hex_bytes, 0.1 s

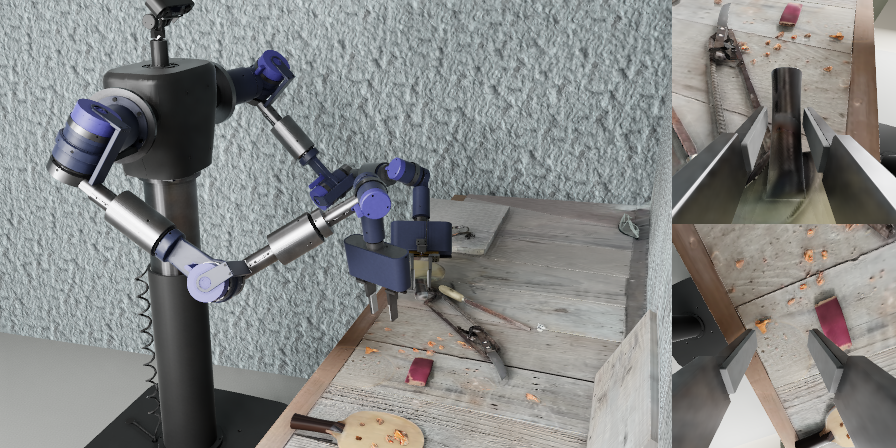R 106 763 1530, 13 98 14, 74 -1 -67, 48. L 218 814 1784, -5 71 -71, -100 0 7, 33. Camera 881, 0 34 94, 100 0 0

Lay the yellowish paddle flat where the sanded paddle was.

9347488168497F06E96998B88A08A577680188BFFF
